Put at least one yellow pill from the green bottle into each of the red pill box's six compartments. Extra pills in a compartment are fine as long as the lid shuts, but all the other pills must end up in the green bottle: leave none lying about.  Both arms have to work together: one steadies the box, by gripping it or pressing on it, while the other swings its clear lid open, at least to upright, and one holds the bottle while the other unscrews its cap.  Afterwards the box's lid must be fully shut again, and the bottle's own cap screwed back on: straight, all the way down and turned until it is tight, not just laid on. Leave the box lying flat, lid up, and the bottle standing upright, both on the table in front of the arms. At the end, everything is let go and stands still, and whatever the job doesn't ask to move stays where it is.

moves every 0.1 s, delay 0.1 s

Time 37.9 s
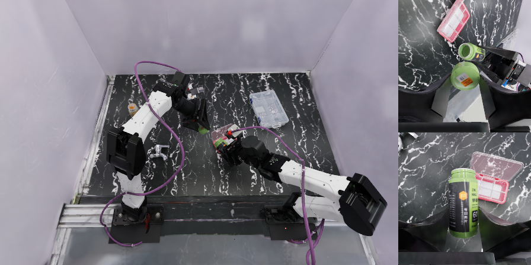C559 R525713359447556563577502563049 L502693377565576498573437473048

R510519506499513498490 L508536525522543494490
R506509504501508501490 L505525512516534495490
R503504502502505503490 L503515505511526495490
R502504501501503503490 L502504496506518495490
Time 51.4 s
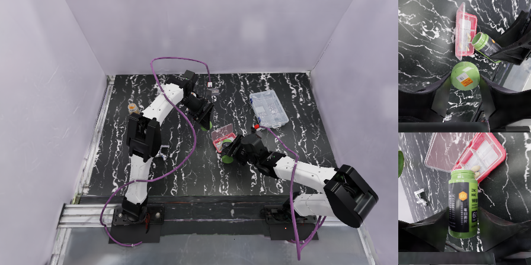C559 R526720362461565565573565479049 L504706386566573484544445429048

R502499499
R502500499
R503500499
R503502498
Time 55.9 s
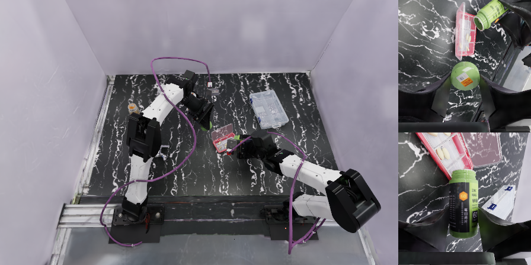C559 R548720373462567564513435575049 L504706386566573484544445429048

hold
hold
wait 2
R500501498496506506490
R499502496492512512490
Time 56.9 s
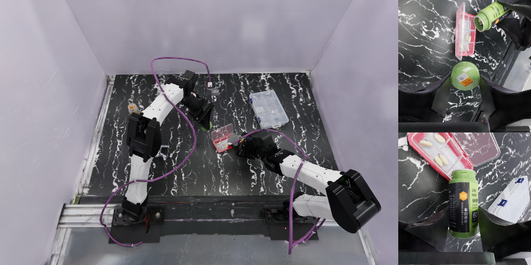C559 R547721371461566564539448576049 L504706386566573484544445429048

R484501486472545542490
R481499487472546542490
R480498488472546543490
R479497489472546543490
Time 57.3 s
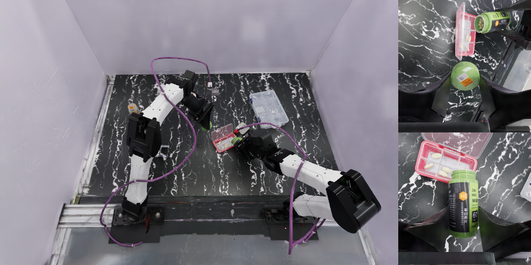C559 R544722368462567564579488560049 L504706386566573484544445429048

R479495493472546543490
R479494495472546543490
R480491498472545542490
R481490500473545541490
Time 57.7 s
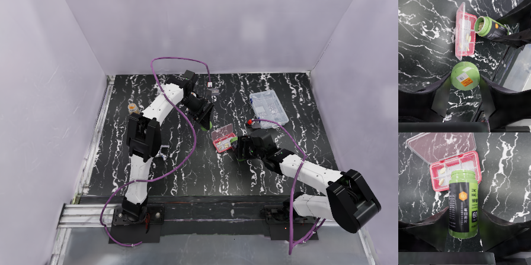C559 R539722365462567564592533520049 L504706386566573484544445429048

R484491501478536533490
R488493502483528525490
R492495502489517515490
R495497502493510508490
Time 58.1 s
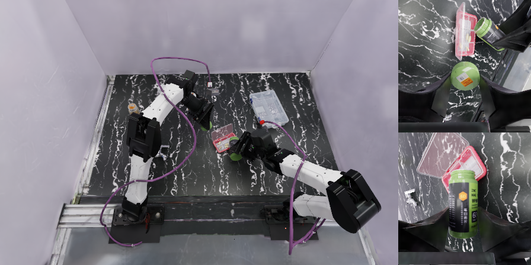C559 R535720365462567564578560483049 L504706386566573484544445429048

R496498501496506504490
R497499501497503502490
R498499501498502501490
R498499501
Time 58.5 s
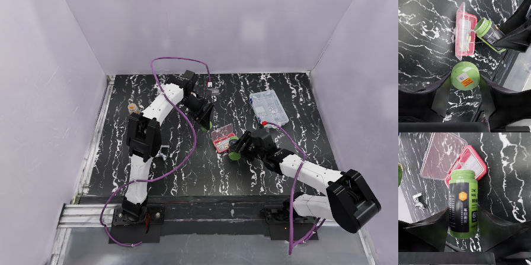C559 R534719365462567564573564477049 L504706386566573484544445429048

R498500501
hold
hold
hold
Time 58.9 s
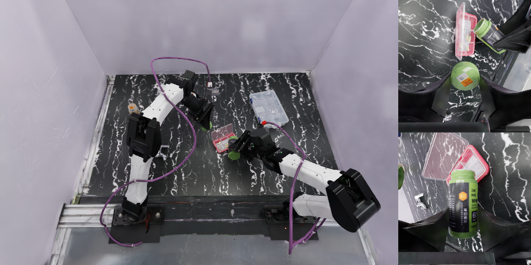C559 R534719365462567563573564476049 L504706386566573484544445429048

hold
hold
hold
hold
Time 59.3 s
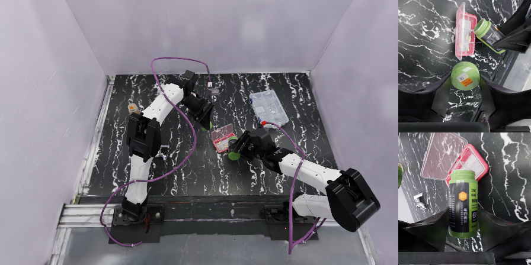C559 R534719365462568563573564475049 L504706386566573484544445429048

hold
hold
hold
hold
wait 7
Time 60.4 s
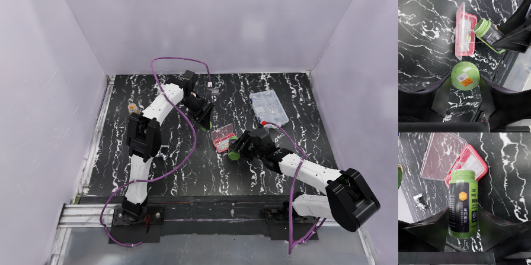C559 R534719365462568563573564475049 L504706386566573484544445429048

hold
hold
hold
hold
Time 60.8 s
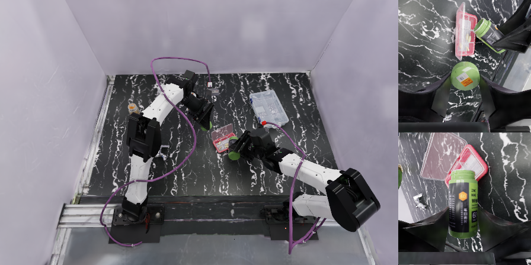C559 R534719365462568563573564475049 L504706386566573484544445429048

R502500500503494494490
R504501499507488488490
R510503500512476477490
R515506499517467468490
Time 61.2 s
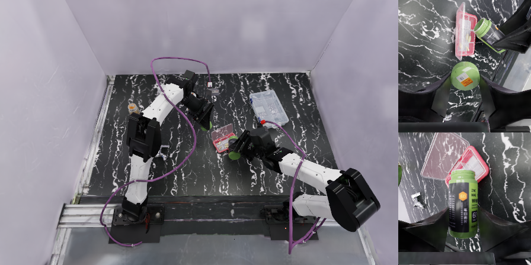C559 R534719366462568563575562479049 L504706386566573484544445429048

R520507501520460462490
R523508503521457458490
R524508505522455457490
R524507506522454456490
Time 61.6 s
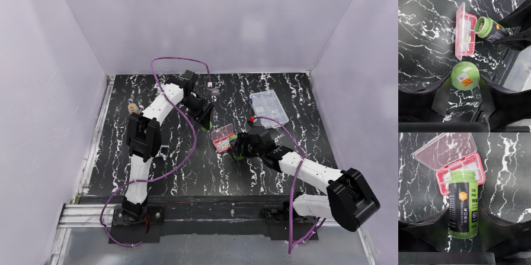C559 R538720366462568563592532520049 L504706386566573484544445429048

R523505508523453457490
R522503510523453457490
R519500513524453457490
R518499514524453457490
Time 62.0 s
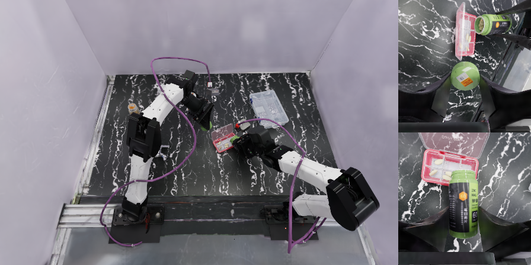C559 R543721368463570562579488561049 L504706386566573484544445429048

R515496515524454458490
R512493515523455460490
R509494512518464468490
R507496509514473476490
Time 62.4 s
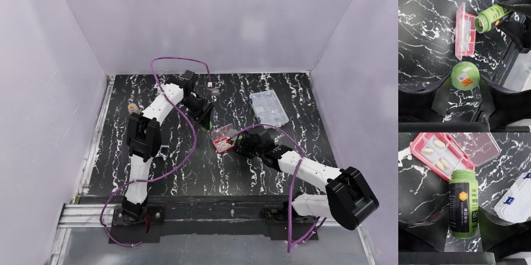C559 R546719372463570561536450579049 L504706386566573484544445429048

R505498506508483485490
R504500503504490491490
R504501502502495495490
R504502501501498498490
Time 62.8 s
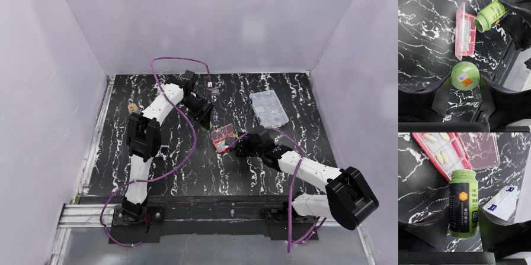C559 R546718374463570561513439578049 L504706386566573484544445429048

R504502500
R504502500
R503502500
R503502499
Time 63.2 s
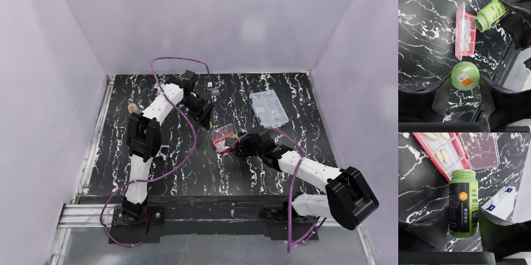C559 R547718374464570561511438578049 L504706386566573484544445429048

R501502498
R500502498
R500502498
R500502498
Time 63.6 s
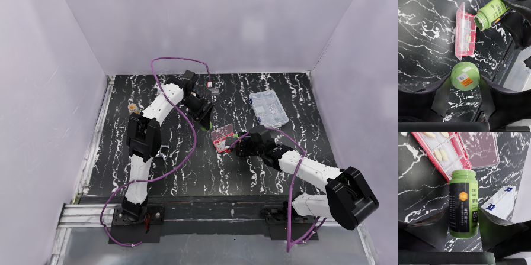C559 R547718374464570561511438578049 L504706386566573484544445429048

R500502498
R501502498
hold
hold
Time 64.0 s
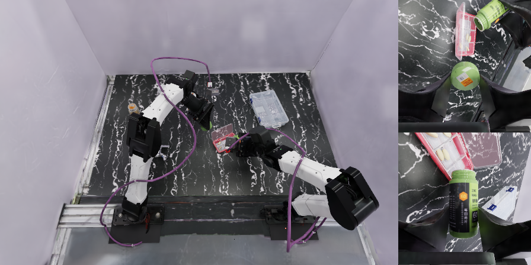C559 R547719374464571561511439578049 L504706386566573484544445429048

R499498501
R499497502
R499497501
R500498501
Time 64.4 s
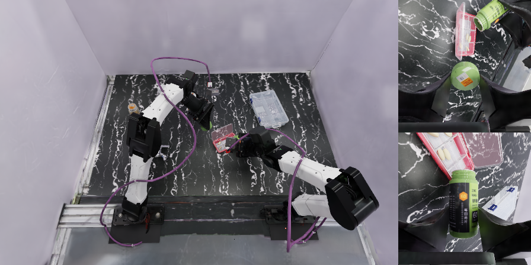C559 R547719374463571561511439578049 L504706386566573484544445429048

R500498501
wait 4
R499501498496506505490
R498501496493512511490
R495503491486524521490
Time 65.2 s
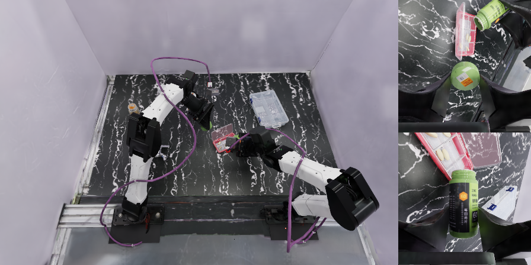C559 R547719374463570561513439578049 L504706386566573484544445429048

R492504487481534530490
R489504485477541536490
R485504483475545539490
R483502484474547541490
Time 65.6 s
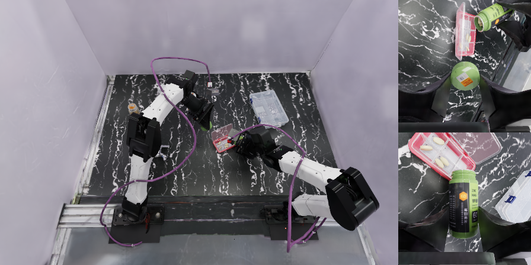C559 R547720371463570561542454578049 L504706386566573484544445429048

R481500485473548541490
R480498487473548542490
R479497489473549542490
R478494492474548542490
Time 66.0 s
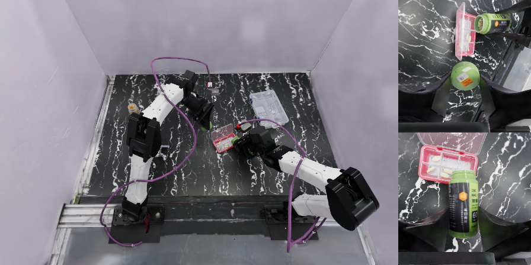C559 R543722367464570561586500552049 L504706386566573484544445429048

R477493494474549542490
R478491497474548541490
R479489499475547540490
R482491500480537532490
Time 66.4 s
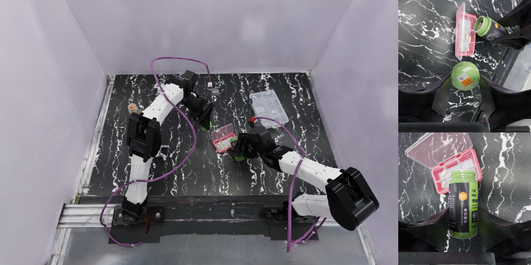C559 R538721365464570561591541506049 L504706386566573484544445429048

R486492501485528524490
R490494501490517515490
R493496500494510508490
R495497500497505504490
